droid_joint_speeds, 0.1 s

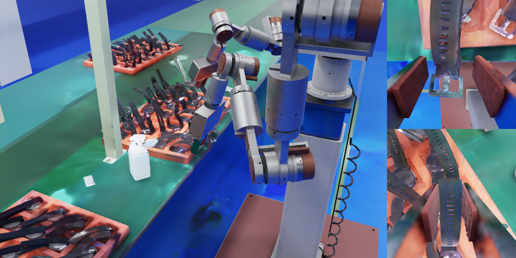R joints 142 -84 -140 -86 10 110 70, 517 -224 95, 45 -31 -84, -49 -87 6, 19. L joints -89 -97 152 -115 20 115 -51, 350 173 56, 25 5 -97, -1 -100 -5, 43. Camera -66 1113 701, 36 -79 -49, -91 -42 0

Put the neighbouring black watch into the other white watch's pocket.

[0.11, -0.17, -0.04, 0.21, -0.16, 0.25, 0.07, 0.92, -0.08, -0.07, 0.01, -0.14, 0.01, 0.23, 0.02, 0.47]
